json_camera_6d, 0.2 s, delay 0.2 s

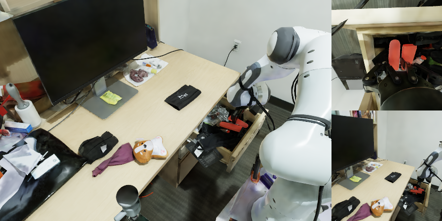R 384 47 1322, -2 68 73, -66 54 -52, 45. Camera 830, 0 -70 -72
{"arm": {"position": [0.384, 0.047, 1.322], "rotation": [0.754, 0.491, -0.436, -0.657, 0.542, -0.524], "gripper": 0.045}}

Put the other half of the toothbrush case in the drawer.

{"arm": {"position": [0.380, 0.049, 1.321], "rotation": [0.776, 0.472, -0.418, -0.630, 0.560, -0.537], "gripper": 0.057}}
